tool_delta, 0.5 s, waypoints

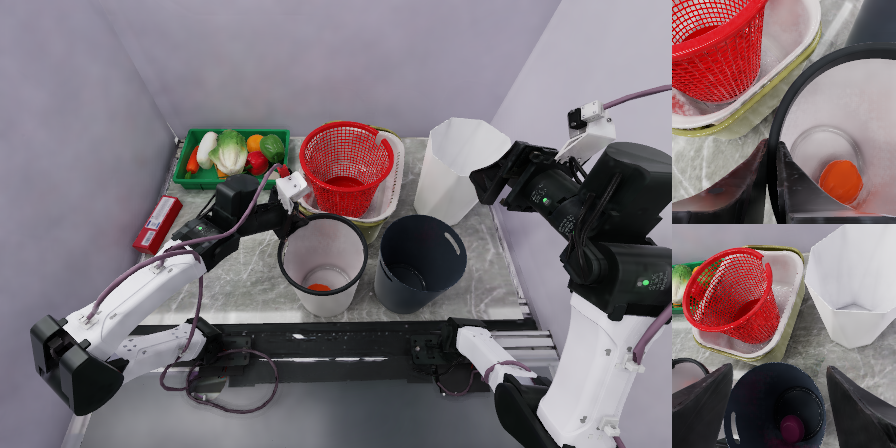R 281 398 337, -16 30 94, 97 24 8, 77. L -61 608 378, 77 41 49, 55 -2 -83, 9. Camera 864, 2 86 51, 100 -2 0

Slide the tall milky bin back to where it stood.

R463498547490489512490 L509501489499499501533
